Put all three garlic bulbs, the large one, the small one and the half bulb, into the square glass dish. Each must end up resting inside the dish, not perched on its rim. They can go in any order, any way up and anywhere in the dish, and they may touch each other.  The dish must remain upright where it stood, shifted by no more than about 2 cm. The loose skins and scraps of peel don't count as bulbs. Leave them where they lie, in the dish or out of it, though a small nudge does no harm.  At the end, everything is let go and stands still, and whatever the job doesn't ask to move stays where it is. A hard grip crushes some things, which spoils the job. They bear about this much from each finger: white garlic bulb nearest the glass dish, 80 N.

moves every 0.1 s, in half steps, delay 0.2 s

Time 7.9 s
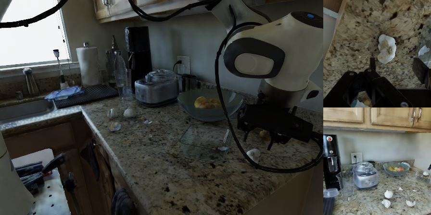C521 R565581380500594534415482549060e466455358

R510578524496510499500
R512570521496510499500
R513560517496508497500
R514538511496508497500
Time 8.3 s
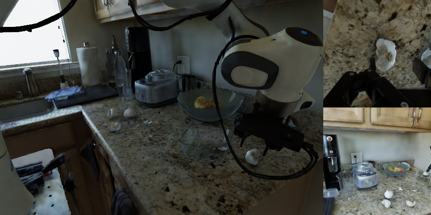C521 R563589383499594535416480551060e468458360

R515524507496506497500
R514510503496506497500
R512504500496506497500
R510504500496506497500
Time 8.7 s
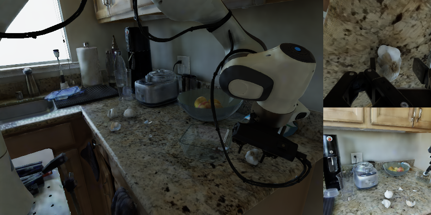C521 R564596385499594535417480552060e471463361

R510504500496506497500
R508504500496506497460
R506504499498506498460
R504504501498504500460
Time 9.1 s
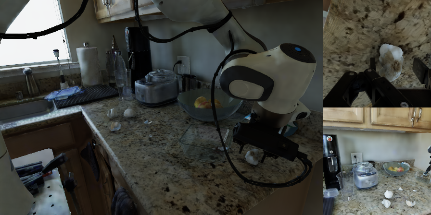C521 R565596385500594534417481552058e471463361

R500502500498502500460
R500500500498500500461
R500500500498500500466
R498500500500498500466
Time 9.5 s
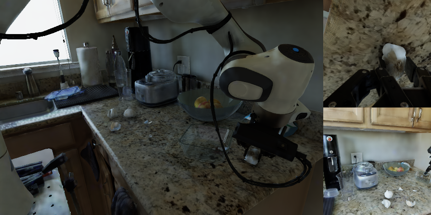C521 R565596385501594534418482554034e471463361

R498500500500498500466
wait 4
R494480497
R489458494
R483424491
R474394487
R461374482
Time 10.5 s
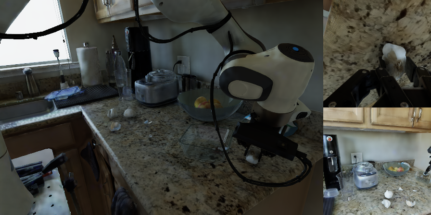C521 R566595385502594534418482554034e470462361

R449366480
R449400482499500506490
R452436485498502508490
R456470487498502508490
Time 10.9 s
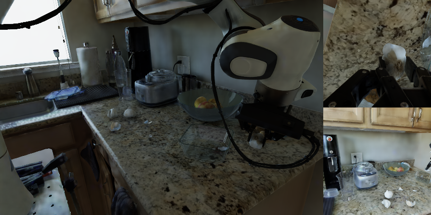C521 R566580385504594534417484554034e466455360

R461490488497500507490
R468494488497500507490
R474492489497500506490
R479486492
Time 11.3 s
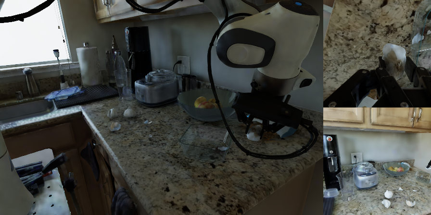C521 R564576384504594534417483554034e462450358

R485486495
R490488498
R496494499
hold
